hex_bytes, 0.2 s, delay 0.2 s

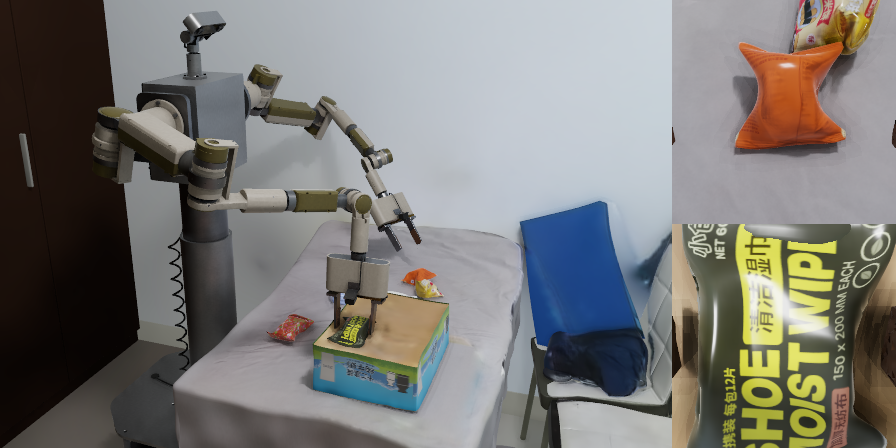R 44 794 1460, -5 99 -14, -94 0 34, 80. L 233 816 2052, 44 74 -50, -76 1 -65, 84. Camera 937, 0 34 94, 100 0 0

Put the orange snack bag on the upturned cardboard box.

80580F7787F97F78000007EA80F8798038017E9000
